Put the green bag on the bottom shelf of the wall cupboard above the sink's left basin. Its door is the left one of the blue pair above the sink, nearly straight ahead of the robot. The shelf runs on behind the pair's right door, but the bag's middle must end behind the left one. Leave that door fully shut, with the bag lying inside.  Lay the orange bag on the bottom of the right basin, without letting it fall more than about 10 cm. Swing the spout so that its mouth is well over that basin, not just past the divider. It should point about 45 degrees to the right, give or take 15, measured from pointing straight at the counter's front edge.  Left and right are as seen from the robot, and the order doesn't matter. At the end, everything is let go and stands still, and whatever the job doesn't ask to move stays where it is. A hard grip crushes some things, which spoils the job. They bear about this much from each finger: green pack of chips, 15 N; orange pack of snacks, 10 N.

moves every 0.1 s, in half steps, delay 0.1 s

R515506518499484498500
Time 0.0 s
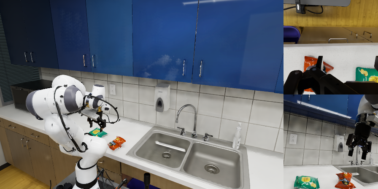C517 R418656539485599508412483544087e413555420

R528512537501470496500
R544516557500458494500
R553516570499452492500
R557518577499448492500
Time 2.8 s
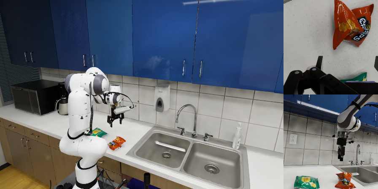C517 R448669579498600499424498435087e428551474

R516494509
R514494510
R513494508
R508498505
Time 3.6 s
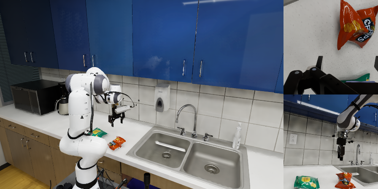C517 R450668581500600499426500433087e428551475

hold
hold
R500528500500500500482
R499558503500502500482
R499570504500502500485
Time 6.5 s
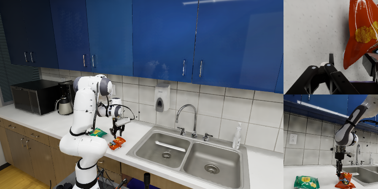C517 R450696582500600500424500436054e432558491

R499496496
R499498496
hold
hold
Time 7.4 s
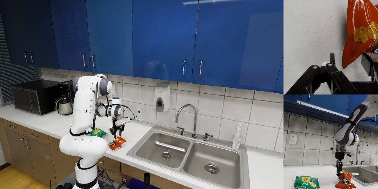C517 R450695582500600500424500435045e432558490

R501500502498500501489
hold
hold
hold
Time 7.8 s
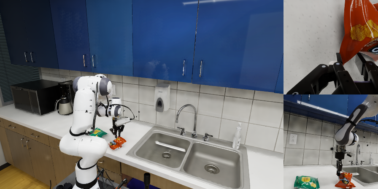C517 R450695582500600500424500435030e432558490

hold
hold
hold
hold
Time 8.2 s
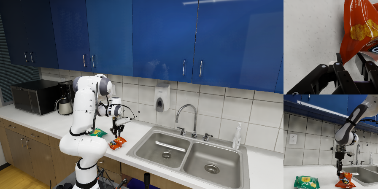C517 R450695582500600499424500435030e432558490

R501504502
R500504500
R500504500
R500504500
R500504500
R501504502
hold
R501502502503498501495
R501500502503498501495
hold
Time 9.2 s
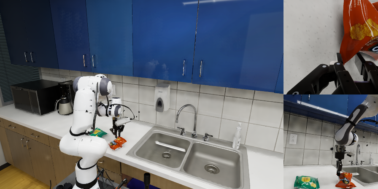C517 R450695582500600499424499436027e432558490

hold
hold
hold
hold
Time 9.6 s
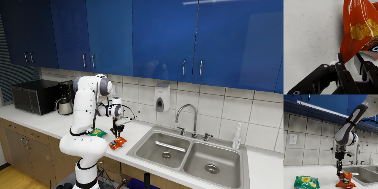C517 R450695582500600499424499435025e432558490

hold
hold
R497502497
R497502497
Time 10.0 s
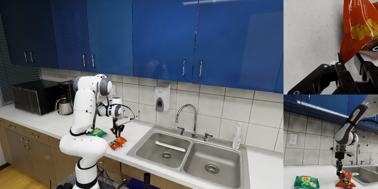C517 R450695583500600500424500435025e432558490

R499502496
R499502496
R499500496
R504458494499506498500
R510414492499510498500
R527376486499514498500
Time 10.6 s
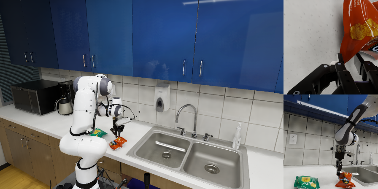C517 R450694583500600500424500435025e432557489

R541348479499518496500
R552370473499518496500
R553406470499516496500
R549446470497514497500
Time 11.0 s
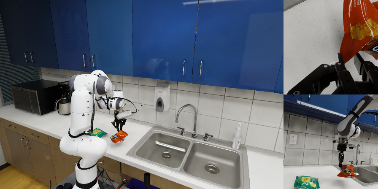C517 R456678582500600502420501440025e431553481

R539472473497512497500
R532484476495510498500
R526484478495510498500
R525480480497508497500
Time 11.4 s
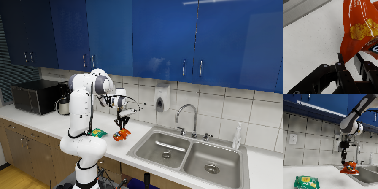C517 R461674579501600502418502443025e431552477

R523478481497508497500
R523476481497508497500
R523476481497508497500
R519478482497506497500
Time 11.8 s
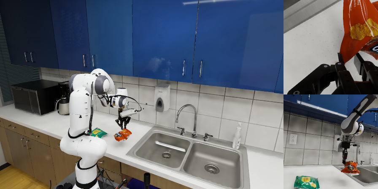C517 R464674578501600502417502445025e431552476

R513480483497506497500
R509482484497504497500
R505482485495504498500
R505484485495504498500
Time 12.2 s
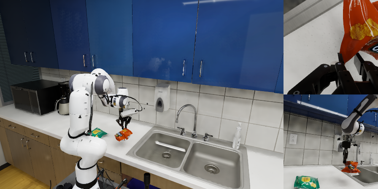C517 R465673578501600502416502446025e431552476

R505484485495504498500
R507484489
R506486494
R504492499
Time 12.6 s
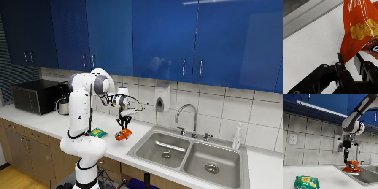C517 R466672576501600501415501447025e431552475

hold
R499502503
R499504504
R501504504
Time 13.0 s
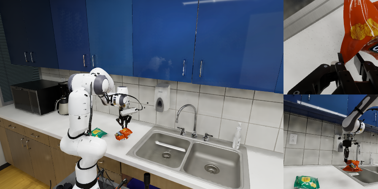C517 R466670576502600500415502447025e431551474

R501504504
R501504504
R501504504
R501504504
R501504504
R501504504
R501502504
R501502504
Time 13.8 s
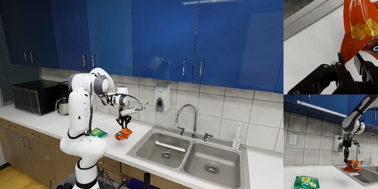C517 R466671576502600500415502447025e431551474

hold
hold
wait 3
R528500490502504499500
R556500480502508499500
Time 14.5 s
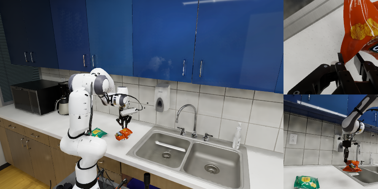C517 R466671576502600500415502447025e431552475

R580502469504512499500
R571502472504510499500
R575502471503508497500
R576504470503508497500
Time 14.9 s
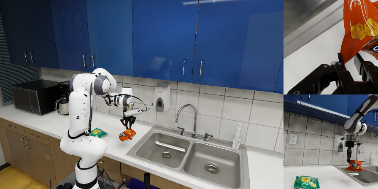C517 R476671573503600500412502453025e433552474

R584504468503510497500
R569506473504506499500
R573506474504506499500
R576506475504508499500
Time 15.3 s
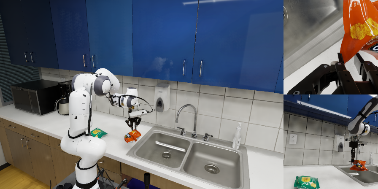C517 R487671568504600500409503458025e435552474

R585506471504510499500
R571504479504508499500
R575504479504508499500
R577504479504508499500
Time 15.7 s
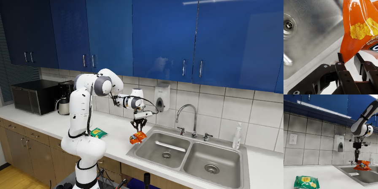C517 R498671563505600500407504464025e437552474

R587506475506510498500
R572506481504508499500
R574506480504508499500
R576506481504508499500
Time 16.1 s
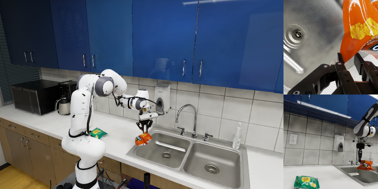C517 R509672559506600500405506469025e439553475

R586506478506510498500
R570506483506508500500
R574506482506508500500
R576506481506510500500
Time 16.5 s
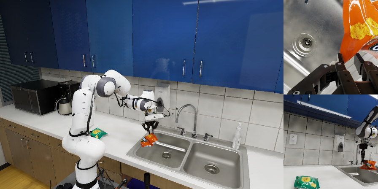C517 R521672555508600500404508474025e442554476

R584506480507512502500
R569506486507508502500
R571508485507508502500
R576508486507510502500
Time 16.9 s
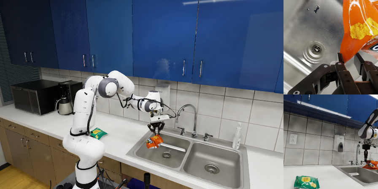C517 R532672550509600500402509480025e446556478

R585508482507512502500
R569506486507510502500
R573506484507510502500
R577506483507510502500
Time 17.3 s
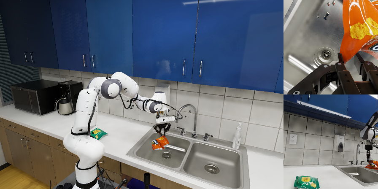C517 R543673546510599500402510486025e450558480

R584506480507510502500
R569506484508508504500
R572508482508510504500
R576508481508510504500
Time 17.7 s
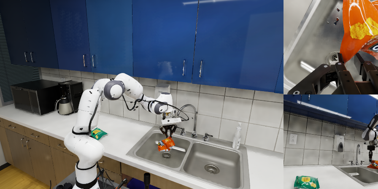C517 R554673542511599501401512491025e455560482

R584506478508512504500
R569506484506508504500
R572506482506510504500
R576508481506510504500
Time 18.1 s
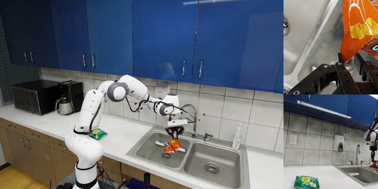C517 R565673538512599501401512497025e460564484

R586508478508512504500
R570508483508508504500
R574508482508508504500
R579508482508510504500
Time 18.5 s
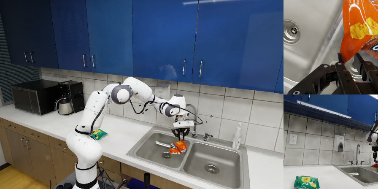C517 R576674534513599502401513503025e466568486

R586506480508512504500
R573506484508510504500
R577508483507510502500
R581508484507510502500
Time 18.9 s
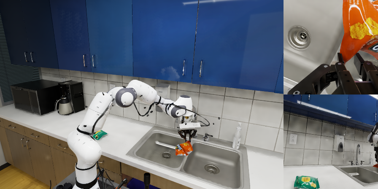C517 R587674530514599502401514509025e472573486

R591508480507512502500
R575506484508510504500
R579512482510512503500
R583518483510512503500
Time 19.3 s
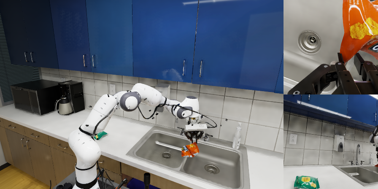C517 R598674526515599501402514514025e478580487

R593522479509514501500
R576520487509512501500
R574538488509514501500
R569552492511514502500
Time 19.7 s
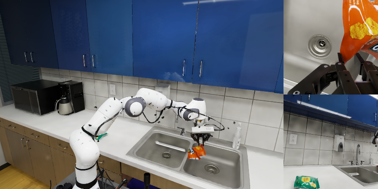C517 R608676521515599501403515519025e485589486

R573564491511516502500
R559554494511512502500
R550566497511510500500
R539576503511510500500
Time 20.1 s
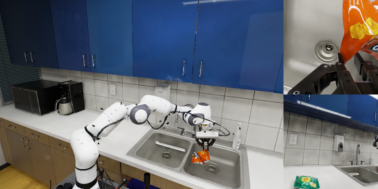C517 R616684518516599500404515525025e492600485

R534586505513510502500
R528568507513508500500
R529574504513508500500
R527578503512508498500
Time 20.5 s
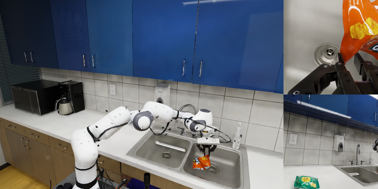C517 R619696518514599500405514527025e496609485

R525582506514508497500
R523572505514508497500
R523566505514508497500
R523554505512508498500
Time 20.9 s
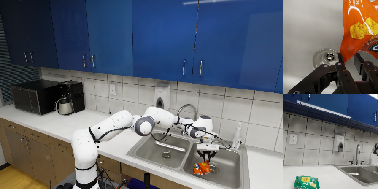C517 R620708518515599500405514529025e498617484

R523546505512508498500
R521540505512508498500
R518534504512506498500
R518528502512506498500
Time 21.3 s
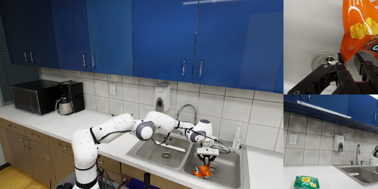C517 R621715518515599500406514530025e499623484

R518524502514506497500
R518520502514506497500
R518520502512506498500
R516520503512508498500
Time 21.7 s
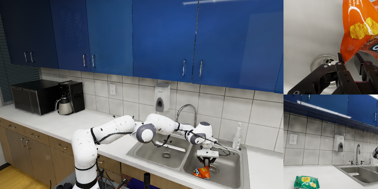C517 R621718518515599500406514530025e499627483

R516516503512506498500
R513512502513506500500
R513506500513506500500
R513502500513506500500
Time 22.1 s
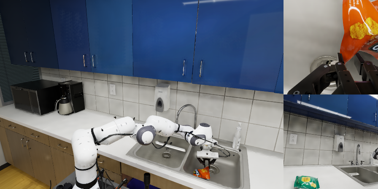C517 R622721518516599501406515531025e499630483

R511500500511506500500
R509500501511506500500
R508500499509504501500
R504502499506502500500
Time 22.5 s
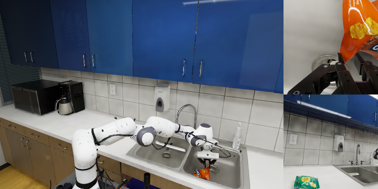C517 R623720518516599503407514533025e500631482

Re501498497
hold
R499500504
hold
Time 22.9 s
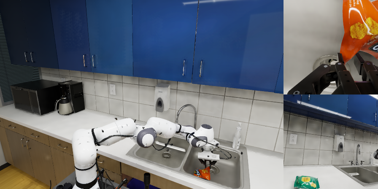C517 R623721518516599505407513535025e500631481

hold
hold
hold
hold
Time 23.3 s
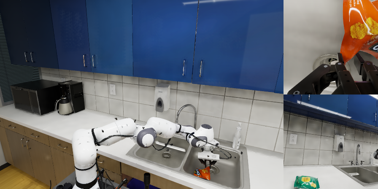C517 R624721518516599506407513534025e500631481

hold
hold
R497500497
R499500496
R499500496
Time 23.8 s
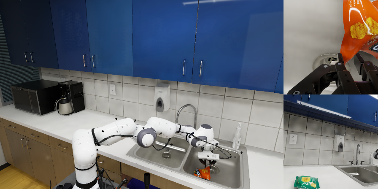C517 R624721518516598506407514534025e500631481

R499498496
R499498496
R499498496
R499498496498500501528
R499498498498500501528
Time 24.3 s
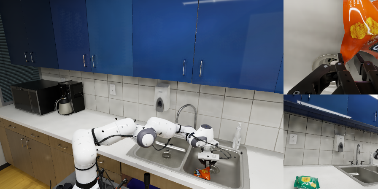C517 R623721518516599506407513534027e500631481

R497496499500500500525
R498496501500500500516
R497496499500500500508
hold
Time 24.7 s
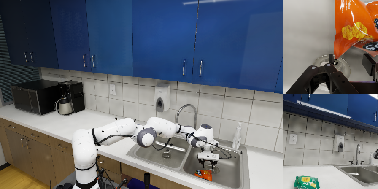C517 R624721518516598505407514534053e500631481

hold
hold
hold
hold
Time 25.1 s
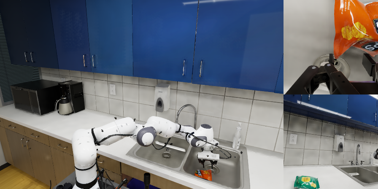C517 R623720518516599505407514533053e500629481

R494458502506502498500
R489412504510504498500
R478372504515504499500
R468346505517504500500
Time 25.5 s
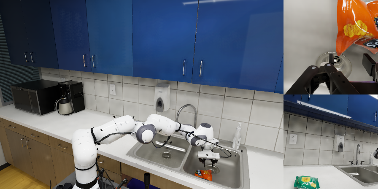C517 R624715518519598507407515535053e499623482

R453342511519504500500
R441350519519504500500
R426364535521506499500
R416376551525506498500
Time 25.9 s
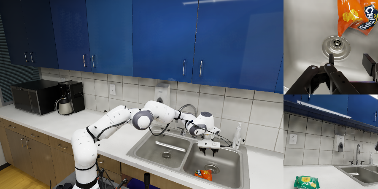C517 R622691519522597514409515538053e494602482

R405390566528506496500
R399398574532506495500
R393408581534508494500
R393414585533508492500
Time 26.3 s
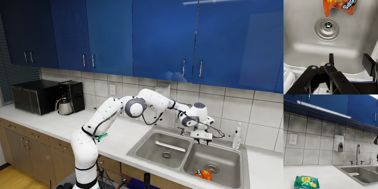C517 R612674528526593526411513544053e484583481

R391418588533508492505
R392418590531508491505
R396418588531508491500
R398416588530508489500
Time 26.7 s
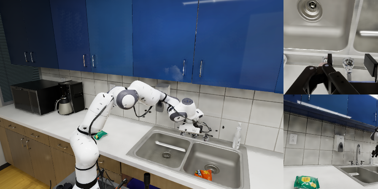C517 R597663542531587539414509550058e472570479

R402414588530508489500
R404412588530506489500
R407412589530506489500
R411410589530508489500
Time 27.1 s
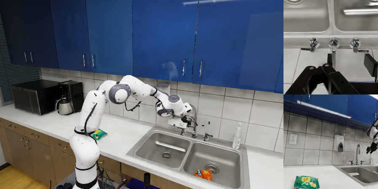C517 R582652555537578550416505554058e461561477

R414410591530508489505
R414410592530508489505
R443432567523504492500
R472454540513502495500
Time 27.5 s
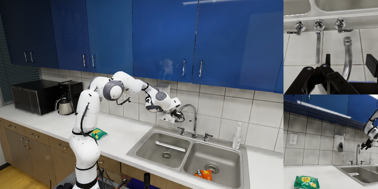C517 R568641568544568559419501559064e452557475

R500472517508500497500
R516480509
R519482510
R519482512
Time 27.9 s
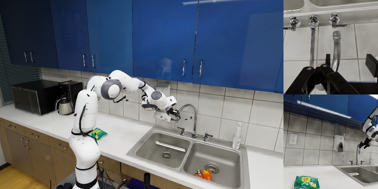C517 R564638570545566560419501559064e449555474

R518482515
R514484516
R510490516
R507500512
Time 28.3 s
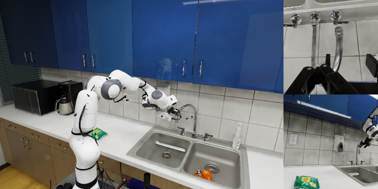C517 R565636570546565561420501559064e450555474

R505506509
R504510505
R503508503
R501504502
